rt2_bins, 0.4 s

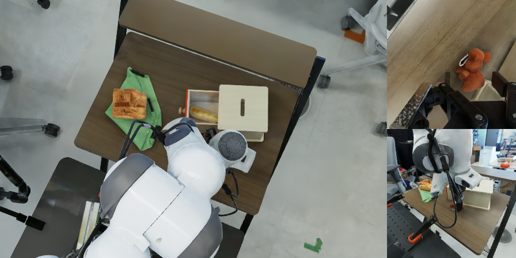R 529 -93 49, 15 16 -98, 67 71 22, 68. Camera 173 -187 1412, 28 13 -95, 43 -90 0

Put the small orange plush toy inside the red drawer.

0 129 129 120 128 128 128 60
